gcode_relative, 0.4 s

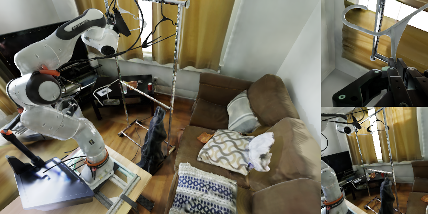R 567 261 1078, 77 58 26, 39 -11 -91, 6. Camera -196 -585 1303, 62 40 -68, 54 -84 0

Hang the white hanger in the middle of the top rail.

G91 G1 X51.8 Y-8.6 Z1.7 A-0.4 B-0.5 C-3.0 S0.0
